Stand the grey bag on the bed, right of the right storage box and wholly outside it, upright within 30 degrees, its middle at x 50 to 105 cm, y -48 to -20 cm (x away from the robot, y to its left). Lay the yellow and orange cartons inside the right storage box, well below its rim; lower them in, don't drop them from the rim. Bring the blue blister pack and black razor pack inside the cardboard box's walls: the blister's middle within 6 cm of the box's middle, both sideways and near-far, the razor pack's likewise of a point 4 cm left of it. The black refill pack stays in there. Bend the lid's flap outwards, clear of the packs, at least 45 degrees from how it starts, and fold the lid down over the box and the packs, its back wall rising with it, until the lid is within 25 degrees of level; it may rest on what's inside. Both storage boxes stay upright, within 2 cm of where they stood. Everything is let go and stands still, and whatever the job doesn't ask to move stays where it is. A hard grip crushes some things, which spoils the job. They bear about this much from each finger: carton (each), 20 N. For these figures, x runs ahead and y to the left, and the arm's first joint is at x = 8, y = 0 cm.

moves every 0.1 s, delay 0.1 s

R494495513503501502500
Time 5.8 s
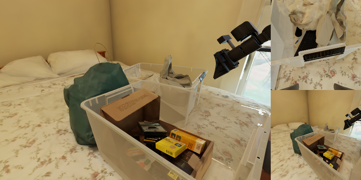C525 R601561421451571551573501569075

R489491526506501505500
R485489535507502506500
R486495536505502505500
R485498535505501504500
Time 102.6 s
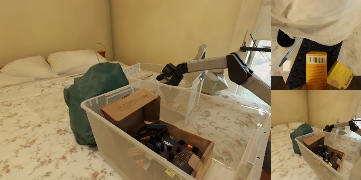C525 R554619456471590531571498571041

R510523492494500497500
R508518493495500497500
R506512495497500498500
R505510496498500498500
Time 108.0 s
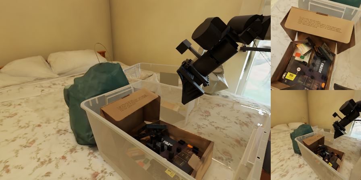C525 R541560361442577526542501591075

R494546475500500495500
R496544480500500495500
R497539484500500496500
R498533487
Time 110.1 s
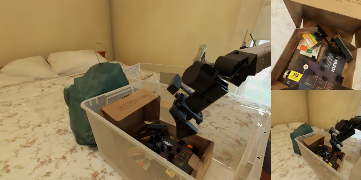C525 R537586349446581523539500592074

R501503499
hold
hold
hold
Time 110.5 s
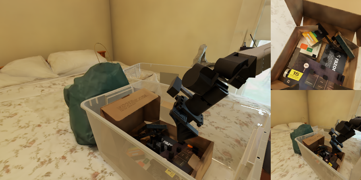C525 R537587348446581523539500592074

R488505505504494503495
R477511509507487504495
R473518514511482503492
R475522518513479501492
R474522521513478501492
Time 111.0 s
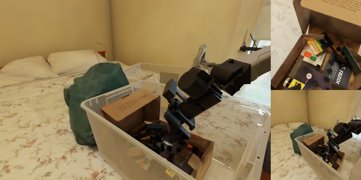C525 R528590348437575521529497596061

R473521522513477501492
R473520520513476501492
R473521518513475501492
R472520517513475501492
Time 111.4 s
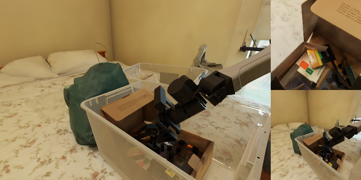C525 R518597354429568517510487599047

R470518517512475502492
R467514517512475504492
R461507516512475506492
R458501515512475508492
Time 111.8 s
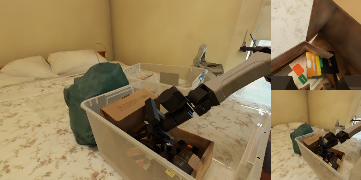C525 R510608358426567508489476596029

R458499514512474509492
R469495511508480507492
R472495510508482506493
R472493510507484507492
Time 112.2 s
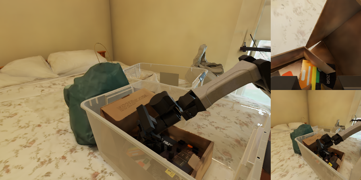C525 R501613362423563499471466590014

R470492510507484508496
R477492509505487506495
R482494508504490506496
R484494507503492505500
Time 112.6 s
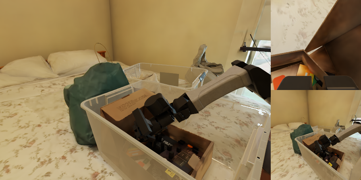C525 R495616363421561492461461584000

R485494506502494505500
R487493507502495504500
R488493508501497504506
R489495508501498504500
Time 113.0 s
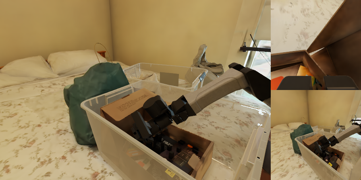C525 R494618363421560489458459581000

R490498508501498504500
R492500508501498503500
R494500508
R495500508
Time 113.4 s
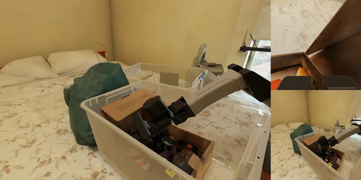C525 R492618363419558489459458581000

R495500508
R495500508
R495500508
R496500507
R498500506
